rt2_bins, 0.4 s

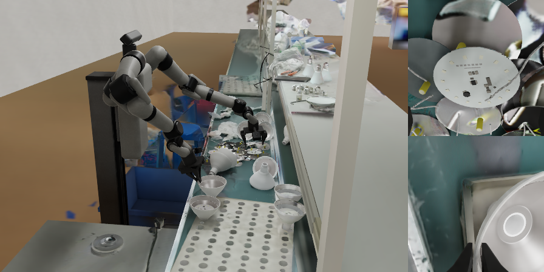R 307 -223 123, 35 12 -93, 93 -18 33, 6. L 544 353 69, 8 12 -99, -98 -16 -10, 89. Camera 482 -1755 879, -9 93 -34, 100 10 0

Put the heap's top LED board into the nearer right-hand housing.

0 128 128 128 128 128 128 255 129 126 125 142 138 89 1
